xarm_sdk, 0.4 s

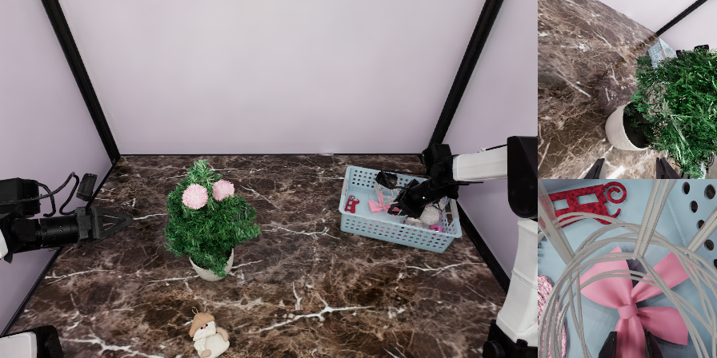R 448 -354 22, 37 36 -86, 79 -60 8, 22. L 258 318 175, 52 -77 -38, -35 -59 72, 35. Camera -179 0 668, 76 1 -65, 1 -100 -1
right.set_servo_cartesian([448.4, -354.4, 22.3, 174.5, -30.6, 55.5])
right.set_gripper_position(204)
left.set_servo_cartesian([258.2, 317.8, 174.6, 117.7, -35.4, 17.1])
left.set_gripper_position(325)

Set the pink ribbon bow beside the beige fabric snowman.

right.set_servo_cartesian([437.4, -345.4, 108.5, 175.7, -29.9, 54.8])
right.set_gripper_position(183)
left.set_servo_cartesian([258.2, 317.8, 174.6, 117.6, -35.5, 17.1])
left.set_gripper_position(337)
